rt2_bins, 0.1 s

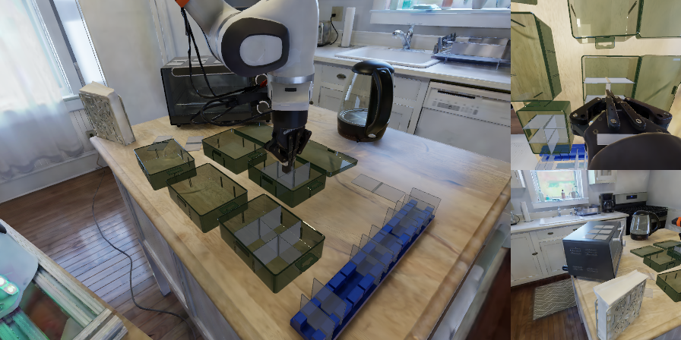R 491 -341 48, 1 0 -100, 94 -33 0, 2. Camera 9 -560 384, 71 45 -54, 52 -85 -4

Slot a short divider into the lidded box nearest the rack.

0 128 128 128 128 128 128 191
